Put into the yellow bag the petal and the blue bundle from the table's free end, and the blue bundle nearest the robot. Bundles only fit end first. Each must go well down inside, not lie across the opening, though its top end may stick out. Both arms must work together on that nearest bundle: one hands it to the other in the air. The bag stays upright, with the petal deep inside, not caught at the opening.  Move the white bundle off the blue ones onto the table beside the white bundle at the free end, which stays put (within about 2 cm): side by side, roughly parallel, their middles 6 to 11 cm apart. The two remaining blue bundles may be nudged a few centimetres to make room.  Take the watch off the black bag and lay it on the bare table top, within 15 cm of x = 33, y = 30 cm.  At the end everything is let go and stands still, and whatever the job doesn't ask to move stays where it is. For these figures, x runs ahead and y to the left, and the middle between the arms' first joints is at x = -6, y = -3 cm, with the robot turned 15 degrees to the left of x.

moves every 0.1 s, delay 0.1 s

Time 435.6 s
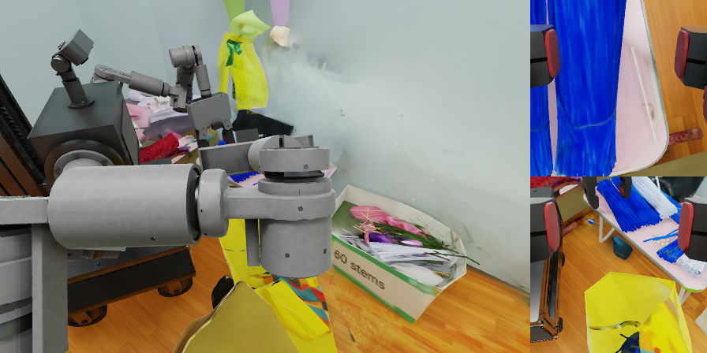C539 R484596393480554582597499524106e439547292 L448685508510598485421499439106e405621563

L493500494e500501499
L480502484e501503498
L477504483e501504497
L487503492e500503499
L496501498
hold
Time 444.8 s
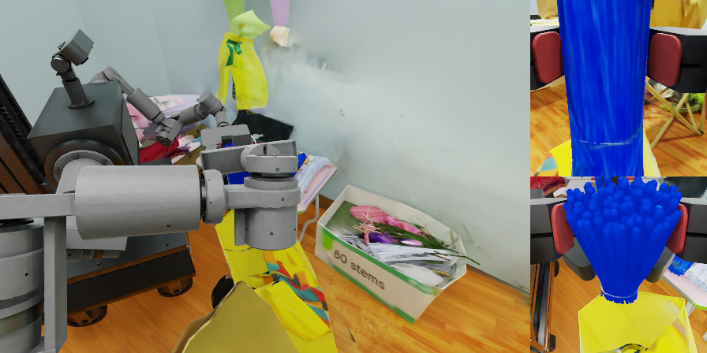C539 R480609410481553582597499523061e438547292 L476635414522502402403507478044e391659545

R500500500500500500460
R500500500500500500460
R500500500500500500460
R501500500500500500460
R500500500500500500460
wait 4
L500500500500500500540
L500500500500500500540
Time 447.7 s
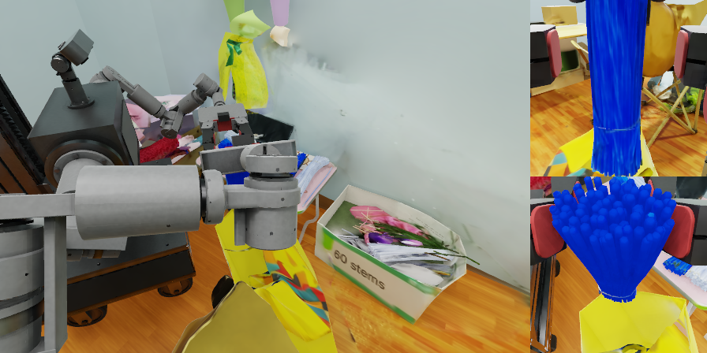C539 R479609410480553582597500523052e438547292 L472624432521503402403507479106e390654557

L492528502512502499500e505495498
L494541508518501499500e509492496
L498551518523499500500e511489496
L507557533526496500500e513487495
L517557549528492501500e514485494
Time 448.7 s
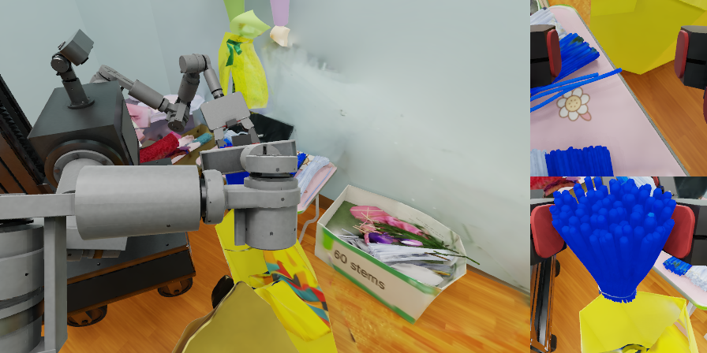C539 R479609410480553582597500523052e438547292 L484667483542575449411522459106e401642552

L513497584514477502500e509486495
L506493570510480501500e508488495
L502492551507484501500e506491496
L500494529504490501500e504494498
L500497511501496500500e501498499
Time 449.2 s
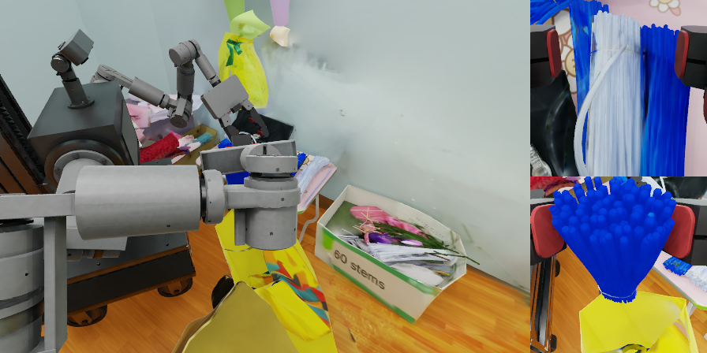C539 R479609410480553582597500523052e438547292 L488664515552583479428529437106e405636550

L501499502
hold
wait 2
R503507501499500500490e503500503
R508527506495501501490e509498509
R513552510489503501490e515497516
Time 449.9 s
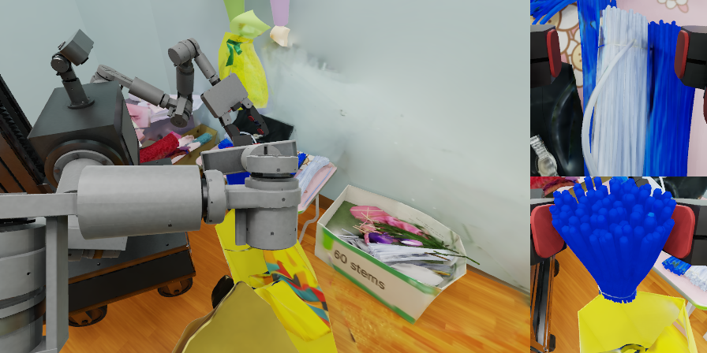C539 R481613412481555581597500522051e440547295 L487664516552583479429529436106e405635550

R515574511485504500490e519497522
R514591510483503499490e525498528
R510599507482502498490e529501532
R504601505482501497490e531504535
R496597503483499497490e532508536
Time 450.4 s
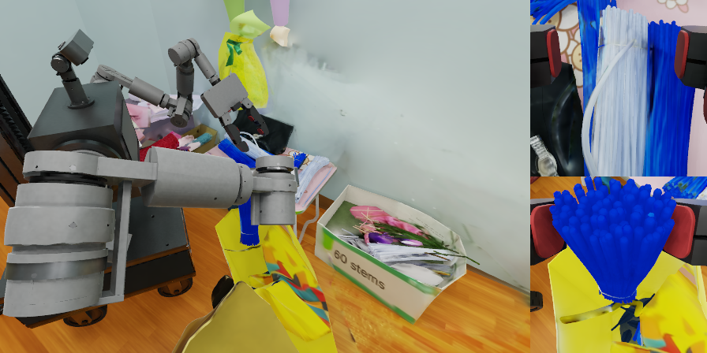C539 R487660416487578561599504517051e453547308 L487664516552583479429529436106e405635550

R491587502486497496490e530511535
R486574503489496495490e526513531
R485558504492496496490e521513526
R486541504495496497490e516511521
R491523503497497498490e509507513
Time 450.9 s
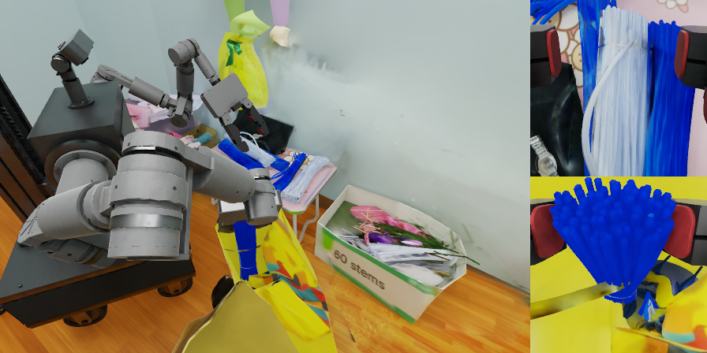C539 R481696418489589545597501522051e465552323 L487664516552583479429529436106e405635550

R496509501e504503505
R499502500
hold
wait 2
R500500500500500500540
R500500500500500500540
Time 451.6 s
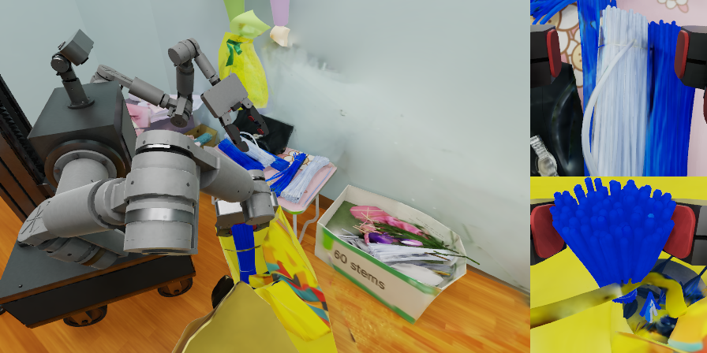C539 R479698418489589544597500524051e466553325 L487664516552583479429529436106e405635550

R500500500500500500540
R500500500500500500523
R500500500500500500538
R500500500500500500505
hold
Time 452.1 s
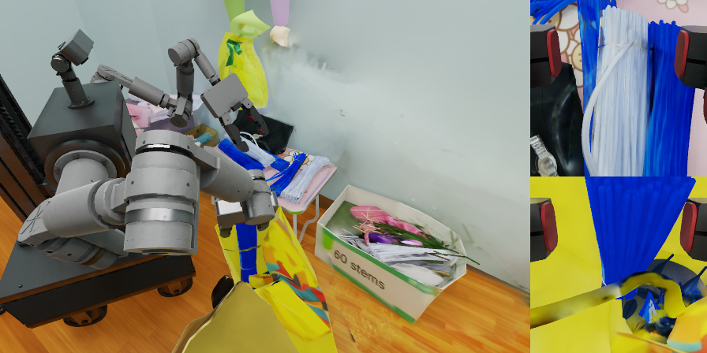C539 R479698419489589544597500524106e466553325 L487664516552583479429529436106e405635550

hold
hold
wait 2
R501480495
R502459490
R504452488
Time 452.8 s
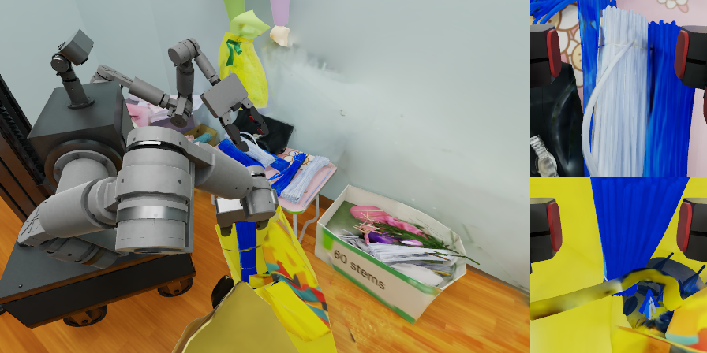C539 R480690417489589544597500524106e462549323 L487664516552583479429529436106e405635550

R504452488
R503452488
R503452489
R501473493
R500494498
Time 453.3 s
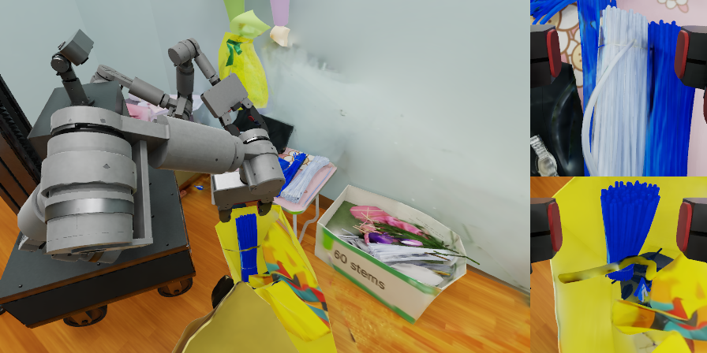C539 R482667412490589544597499524106e451541317 L487664516552583479429529436106e405635550

hold
hold
hold
hold
hold
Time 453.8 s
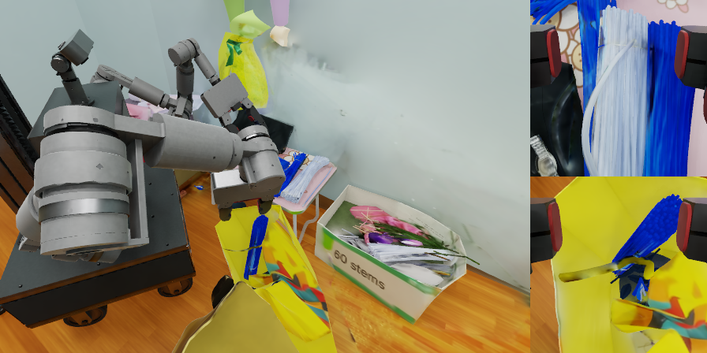C539 R482667411490589544597499524106e450541317 L487664516552583479429529436106e405635550

hold
hold
R502502499500499499500e501500501
R508509496497494494500e502500505
R518517493494487488500e504499512
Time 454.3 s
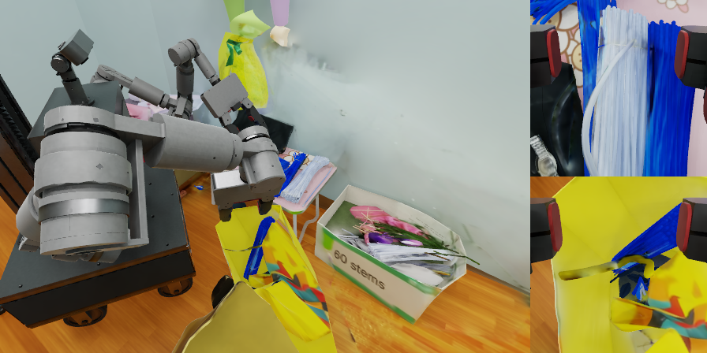C539 R483669410491590542596497527106e450541319 L487664516552583479429529436106e405635550

R527522492492480482500e505498518
R535523493491474478500e505498522
R542521499490468475500e506499526
R544517508489464472500e506500530
R545511521489460471500e506501532
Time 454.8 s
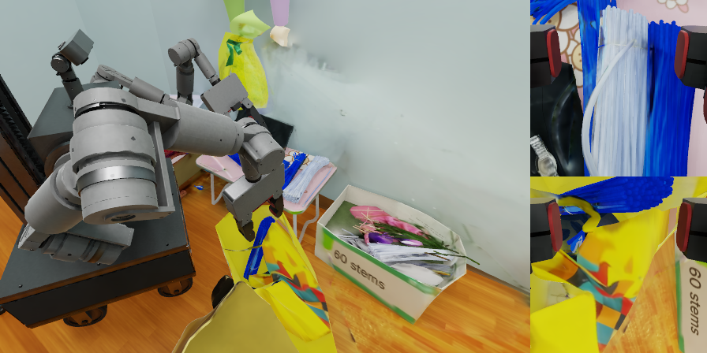C539 R502679410514595527562470573106e453541330 L487664516552583479429529436106e405635550

R540505537489455471500e506503535
R532500551490453471500e505504535
R520496563491452473500e504505534
R506494571492453475500e503506532
R491494574494456477500e502507530
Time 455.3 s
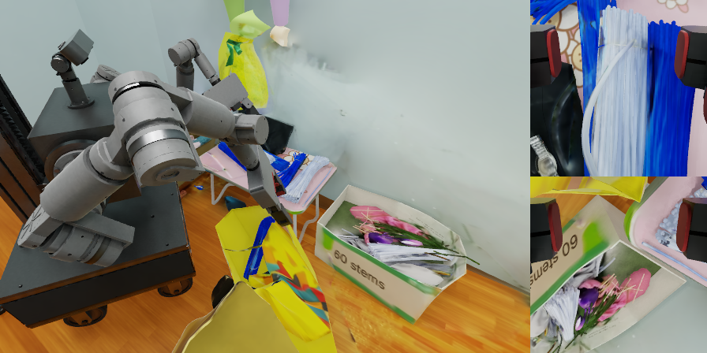C539 R516679438537586534468477592106e455542347 L487664516552583479429529436106e405635550

R480494572496459479500e501507527
R472495565497463483500e500506523
R470496554498470486500e499505519
R474497539499478490500e499504514
R484498523499487494500e499502508
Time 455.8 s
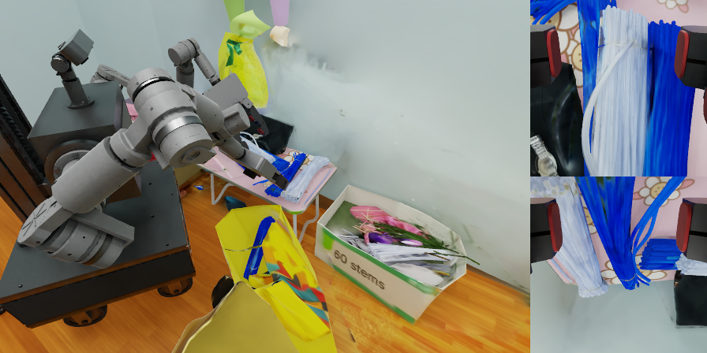C539 R502676470535577553416499555106e456545358 L487664516552583479429529436106e405635550

R493500508500496498500e500501503
hold
hold
hold
hold
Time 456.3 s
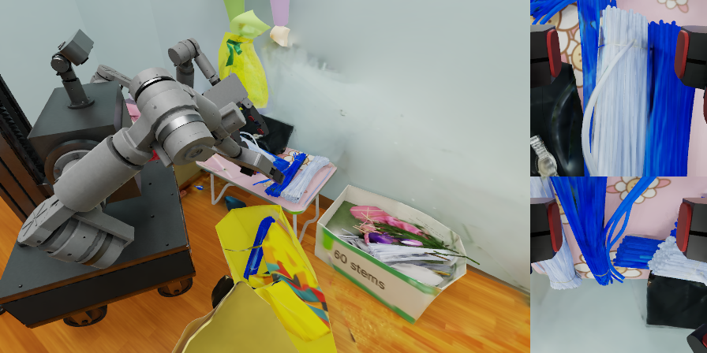C539 R500676471534577554415501552106e455546362 L487664516552583479429529436106e405635550

R502508502e503505505
R506522506500501500500e500509520
R506523506e496508524
R501511503e497504512
R499502501
hold
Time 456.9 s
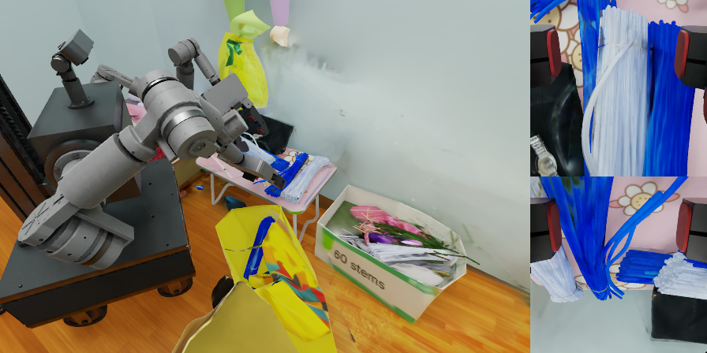C539 R502684473535577554415501553106e455549367 L487664516552583479429529436106e405635550

hold
hold
hold
R494502504e496500506
R483504511e484498519
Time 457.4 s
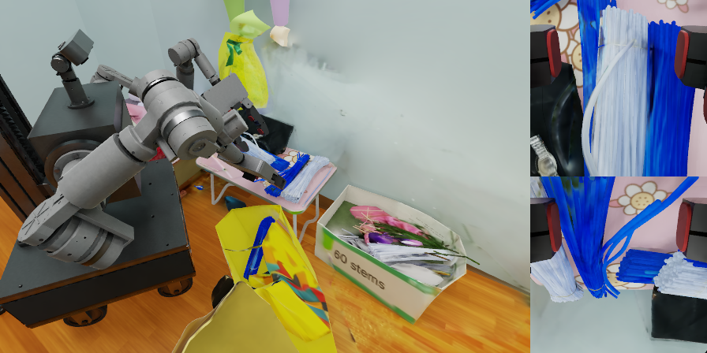C539 R502684473535577554416501554106e454549368 L487664516552583479429529436106e405635550

R481505511e479497521
R490503506e489498511
R498501501
hold
hold
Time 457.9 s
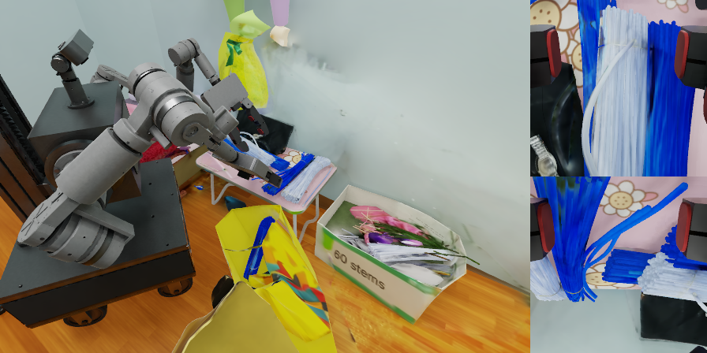C539 R497685476535576554415502553106e449548373 L487664516552583479429529436106e405635550

hold
hold
R505501499500505501500e498501504
R515500497500514501500e487501516
R516499497500515500500e483501519
R507499500500506499500e491501510
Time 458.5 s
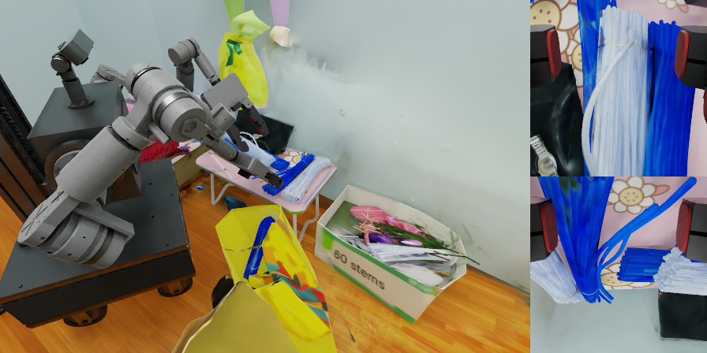C539 R501685476542577549424500565106e447548376 L487664516552583479429529436106e405635550

hold
hold
hold
hold
R501507500500501500500e500504505
R501518502500502500500e494510517
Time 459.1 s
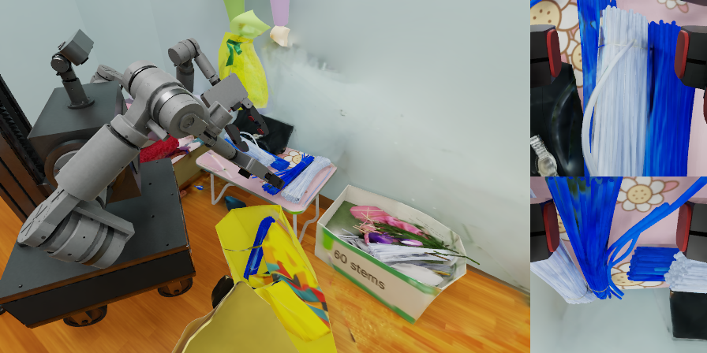C539 R502686476543576548425500566106e444549379 L487664516552583479429529436106e405635550

R501520503499502500500e491511520
R499511502e495506510
R499502501
hold
hold
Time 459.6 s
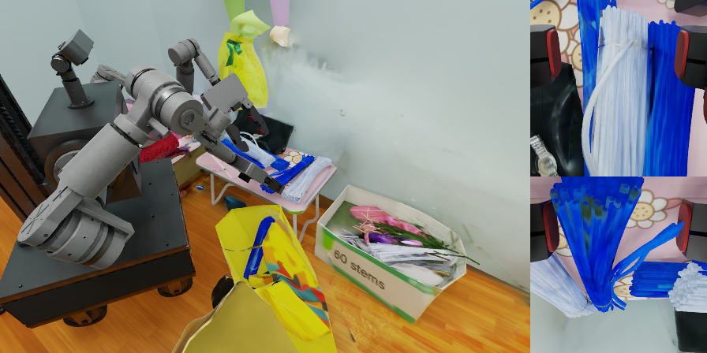C539 R502691477543577546426501567106e443552384 L487664516552583479429529436106e405635550

hold
hold
R500501500500500500460
R500501501500500500460
R500500501501500500460
R500500500500500500460
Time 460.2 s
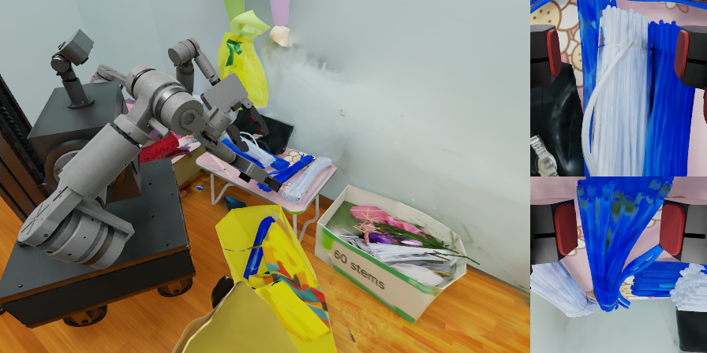C539 R502691477543577547427500568051e443552384 L487664516552583479429529436106e405635550

R499501500500500500460e504501499
R501501499500500500476
R500500500500499500484
R500500500500500500485e497499502
R500500500500500500485
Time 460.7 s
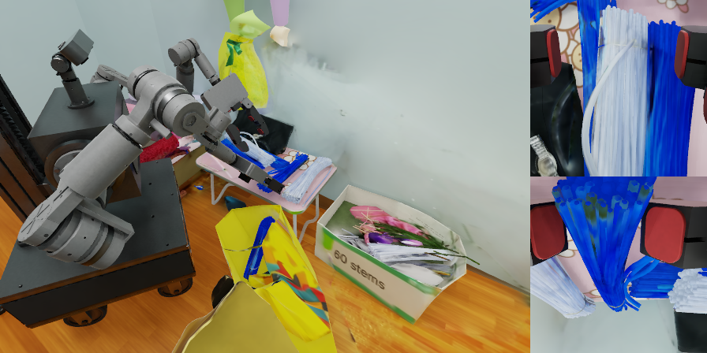C539 R502692476543577546426501567026e443552384 L487664516552583479429529436106e405635550

hold
hold
hold
hold
hold
R498477497501503503490
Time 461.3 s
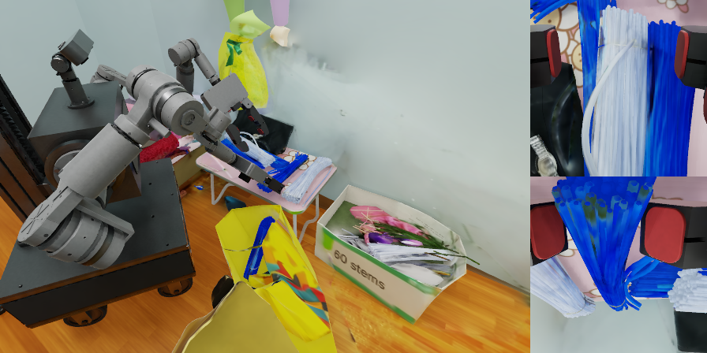C539 R502691477543577547426501567026e444550380 L487664516552583479429529436106e405635550

R495454494503506505490
R494450490505510509490
R495455485506513511490
R493463485506513512490
R493469484506513512490
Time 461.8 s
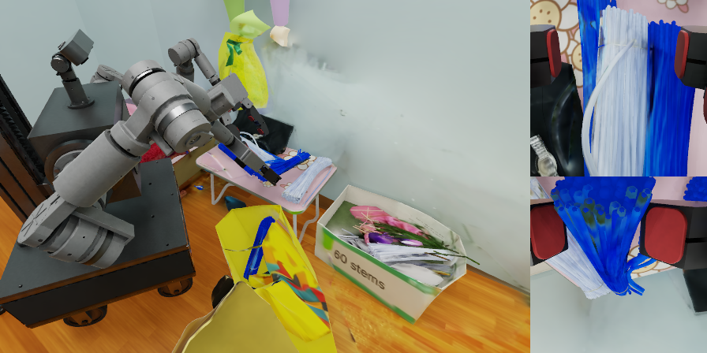C539 R499669471539580546440484579025e451544363 L487664516552583479429529436106e405635550

R494473484506513512490
R493475484506513512490
R492475484506513513490
R493474484506513513490
R493475485506513512490
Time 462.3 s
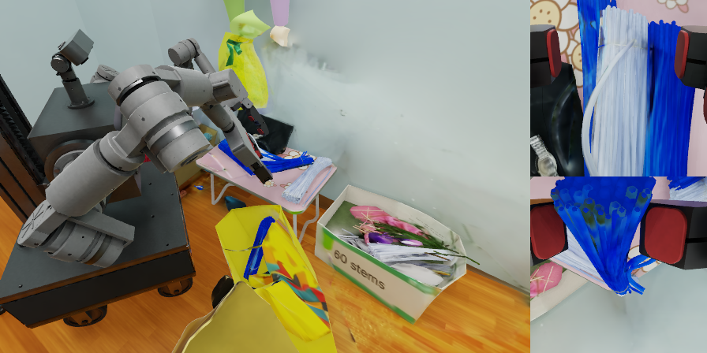C539 R495655463531583546467464587024e454541347 L487664516552583479429529436106e405635550

R493475484506513512490
R493475484506513512490
R493476485506513512490
R493477485506513512490
R493478486506513512490
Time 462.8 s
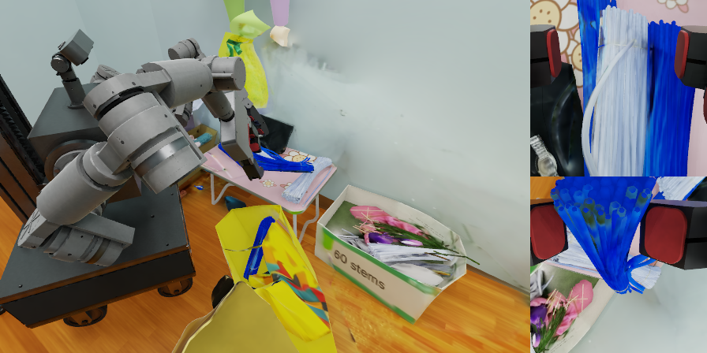C539 R491642454524584549498450587024e453539333 L487664516552583479429529436106e405635550

R493479486506513512490
R493479485506513512490
R494479486506513512490
R493481486506513512490e488497479
R493482486506513512490e487497479
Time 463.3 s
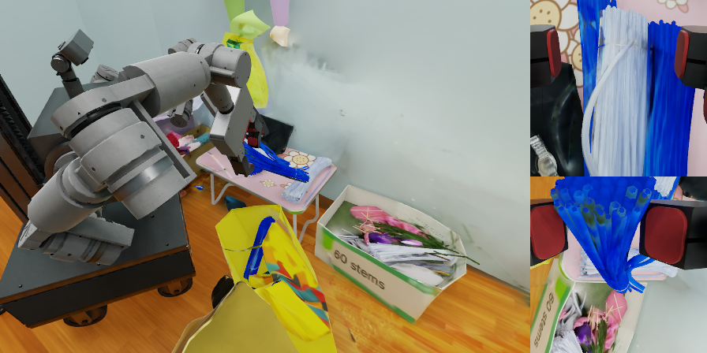C539 R488631446517583553531444577024e450539321 L487664516552583479429529436106e405635550

R493481486507513512490
R493482487507512512490
R494483487506512512490
R494484487506513512490
R493485487506513512490
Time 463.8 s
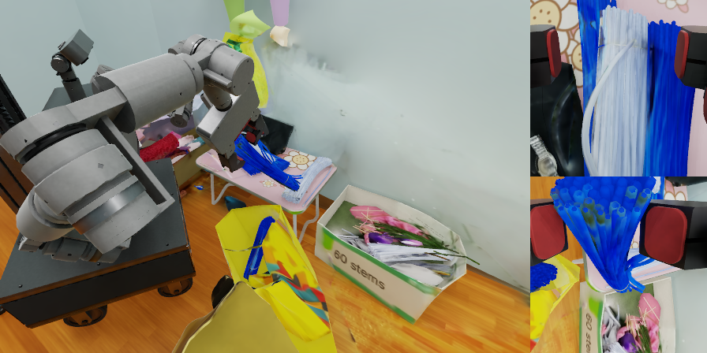C539 R484622439512580559560446559024e445539310 L487664516552583479429529436106e405635550

R494485487506513512490
R494486487506513512490
R494486488506513512490
R494487488506513512490
R493487487506513512490
